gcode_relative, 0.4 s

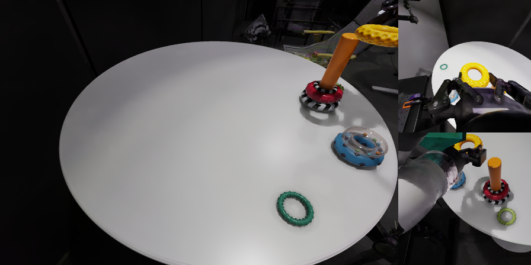R 486 33 225, 21 84 -50, 97 -24 0, 78. Camera 282 515 359, 63 -28 -72, -42 -91 -1

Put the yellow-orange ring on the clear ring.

G91 G1 X-50.1 Y22.7 Z-80.2 A-0.1 B0.0 C0.1 S58.2
